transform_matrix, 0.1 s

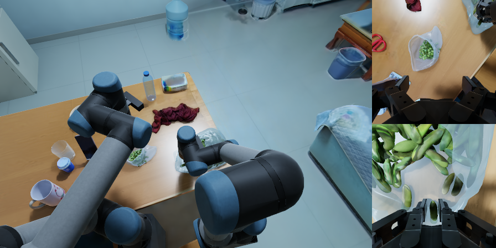R 303 -14 25, 0 0 -100, -94 -34 0, 20. L 328 226 299, -2 2 -100, -68 -73 0, 85. Camera -116 11 1027, 55 -3 -84, -6 -100 0
right matrix: 0.340 -0.941 0.000 0.303 -0.941 -0.340 -0.004 -0.014 0.004 0.002 -1.000 0.025; gripper: 0.020
left matrix: 0.731 -0.682 -0.019 0.328 -0.682 -0.731 0.020 0.226 -0.028 -0.002 -1.000 0.299; gripper: 0.085

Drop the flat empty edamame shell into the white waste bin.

right matrix: 0.339 -0.941 -0.003 0.302 -0.941 -0.339 -0.005 -0.015 0.003 0.004 -1.000 0.024
